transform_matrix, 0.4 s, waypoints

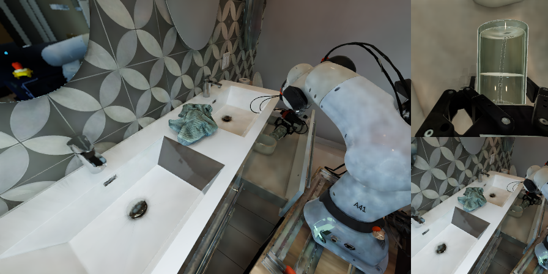R 400 -521 -233, 14 30 -94, 99 -4 14, 76. Camera 124 445 446, 58 -50 -65, -66 -75 0
matrix: -0.007 0.990 0.142 0.400 0.953 -0.037 0.300 -0.521 0.302 0.138 -0.943 -0.233; gripper: 0.076

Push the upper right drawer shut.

matrix: -0.006 0.990 0.142 0.397 0.953 -0.037 0.300 -0.521 0.302 0.137 -0.943 -0.201; gripper: 0.084
